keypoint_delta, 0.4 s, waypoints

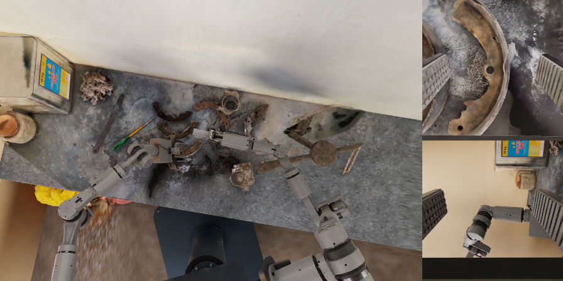R -68 1137 142, -98 0 20, 0 100 1, 78. L -148 1415 90, 42 91 2, 5 0 -100, 78. Camera 1488, -1 99 10, 100 1 0

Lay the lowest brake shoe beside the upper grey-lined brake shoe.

R500500500500496500500505500 L501494500499501496500501505
